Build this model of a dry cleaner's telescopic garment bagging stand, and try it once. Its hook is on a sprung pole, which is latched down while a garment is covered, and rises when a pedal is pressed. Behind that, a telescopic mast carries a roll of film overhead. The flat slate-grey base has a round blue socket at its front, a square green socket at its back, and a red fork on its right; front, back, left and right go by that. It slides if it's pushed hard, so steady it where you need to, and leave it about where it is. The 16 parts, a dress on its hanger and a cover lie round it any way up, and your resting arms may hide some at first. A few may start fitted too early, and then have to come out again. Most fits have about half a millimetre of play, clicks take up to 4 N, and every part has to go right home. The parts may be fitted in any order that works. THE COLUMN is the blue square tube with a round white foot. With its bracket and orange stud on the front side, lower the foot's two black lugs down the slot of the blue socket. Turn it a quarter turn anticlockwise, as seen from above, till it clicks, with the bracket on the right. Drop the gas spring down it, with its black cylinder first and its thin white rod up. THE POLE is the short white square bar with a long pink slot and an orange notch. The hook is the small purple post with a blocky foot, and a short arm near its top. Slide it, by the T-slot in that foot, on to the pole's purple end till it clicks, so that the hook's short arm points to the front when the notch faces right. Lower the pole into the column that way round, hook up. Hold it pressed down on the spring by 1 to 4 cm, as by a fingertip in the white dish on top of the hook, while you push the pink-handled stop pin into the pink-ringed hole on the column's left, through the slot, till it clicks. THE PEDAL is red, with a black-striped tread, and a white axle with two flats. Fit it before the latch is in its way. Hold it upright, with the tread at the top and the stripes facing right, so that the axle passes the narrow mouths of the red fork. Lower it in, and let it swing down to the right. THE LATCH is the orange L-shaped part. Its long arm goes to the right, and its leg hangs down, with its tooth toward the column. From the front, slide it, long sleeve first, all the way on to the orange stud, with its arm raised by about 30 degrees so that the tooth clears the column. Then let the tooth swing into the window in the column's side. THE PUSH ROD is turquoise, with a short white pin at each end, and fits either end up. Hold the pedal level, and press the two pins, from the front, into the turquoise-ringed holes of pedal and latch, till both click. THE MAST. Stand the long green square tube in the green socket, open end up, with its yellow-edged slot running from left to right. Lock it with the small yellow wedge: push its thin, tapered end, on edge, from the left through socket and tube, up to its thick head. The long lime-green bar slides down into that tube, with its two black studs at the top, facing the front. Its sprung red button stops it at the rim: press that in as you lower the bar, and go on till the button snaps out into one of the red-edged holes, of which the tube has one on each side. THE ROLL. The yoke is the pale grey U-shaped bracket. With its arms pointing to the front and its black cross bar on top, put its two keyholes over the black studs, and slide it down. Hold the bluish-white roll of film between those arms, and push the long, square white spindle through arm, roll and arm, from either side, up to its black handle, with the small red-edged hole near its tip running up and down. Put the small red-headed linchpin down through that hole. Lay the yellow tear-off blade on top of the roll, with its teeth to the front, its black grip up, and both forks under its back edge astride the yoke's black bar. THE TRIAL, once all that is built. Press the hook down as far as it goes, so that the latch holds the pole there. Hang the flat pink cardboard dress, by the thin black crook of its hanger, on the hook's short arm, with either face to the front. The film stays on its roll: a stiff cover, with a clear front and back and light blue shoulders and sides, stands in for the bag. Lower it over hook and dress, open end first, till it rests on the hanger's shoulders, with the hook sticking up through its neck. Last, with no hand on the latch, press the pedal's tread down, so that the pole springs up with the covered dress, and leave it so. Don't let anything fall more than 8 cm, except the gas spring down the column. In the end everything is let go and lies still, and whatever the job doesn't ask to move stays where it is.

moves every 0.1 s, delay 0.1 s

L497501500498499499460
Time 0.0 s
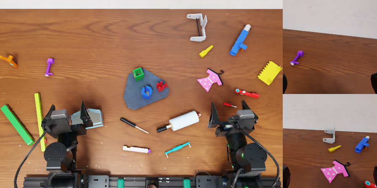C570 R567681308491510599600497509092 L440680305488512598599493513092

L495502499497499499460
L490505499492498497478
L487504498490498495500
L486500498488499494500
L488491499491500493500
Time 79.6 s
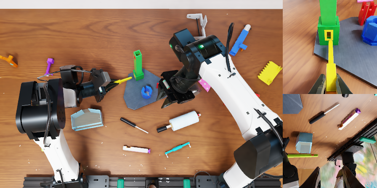C570 R513676304454584471545494411023 L474719339586534539541501409010

L503499504
L503499503
L503499503
L503499502
L502499500
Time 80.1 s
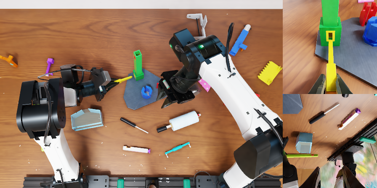C570 R513676304454584471545494411023 L474719340586534538541501409010

hold
hold
hold
hold
hold
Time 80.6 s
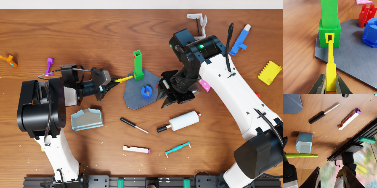C570 R513676304454584471545494411023 L475718340587533537539501408010

L501501500
hold
L502500501
L503499502500499501491
L503499502
L503499503499498501491
L501499503
L500500503
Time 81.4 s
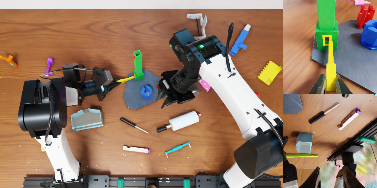C570 R513676304454584471545494411023 L476718340587533536539499408010

L499499503
L499499503
L499499502
L499499502
L499499502
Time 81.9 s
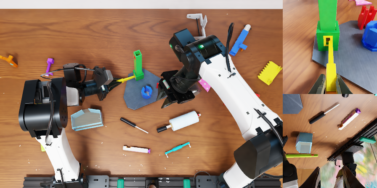C570 R513676304454584471545494411023 L477718340587534537540499408010

hold
hold
hold
L500498499
L500498499
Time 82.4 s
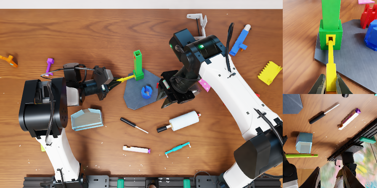C570 R513676304454584471545494411023 L476719341586534538541499409010

L500498499
L500498499
L500498499
L500499499
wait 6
L501500501
L503500501
L504500501
L504500501
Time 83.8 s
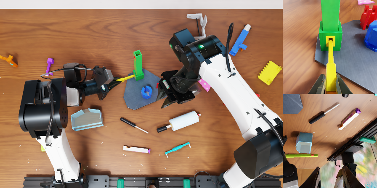C570 R513676304454584471545494411023 L477718341586534538540501409010

L503501501
L502501501
hold
hold
hold
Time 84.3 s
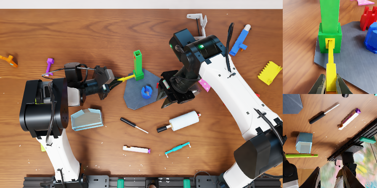C570 R513676304454584471545494411023 L477718341586534538541501409010

hold
L502500500
L503500501
L505500502
L506501502
